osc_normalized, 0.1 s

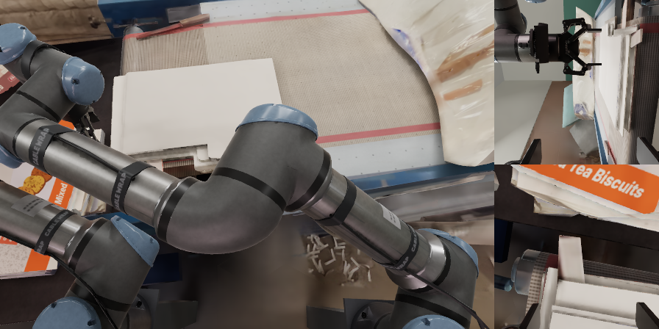R 459 434 101, 0 0 -100, 93 36 0, 87. L 472 759 157, 31 -95 0, -1 0 -100, 88. Camera 73 -6 760, 42 4 -90, 4 -100 -2

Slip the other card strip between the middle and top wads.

[-0.003, 0.003, -0.001, 0.000, 0.000, 0.000, -1.00, 0.000, 0.000, 0.000, 0.000, 0.000, 0.000, -1.00]
